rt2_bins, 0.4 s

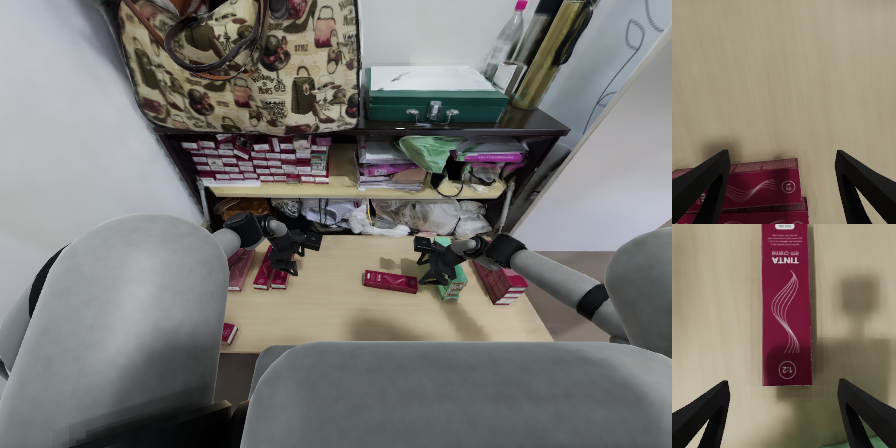R 458 -198 101, 6 51 -86, 98 -18 -3, 69. L 462 177 141, -6 -31 -95, -99 17 1, 68. Base. Camera 65 61 718, 70 0 -72, 0 -100 0

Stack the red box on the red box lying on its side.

0 129 134 113 126 130 127 56 128 128 128 128 129 128 58 128 128 128
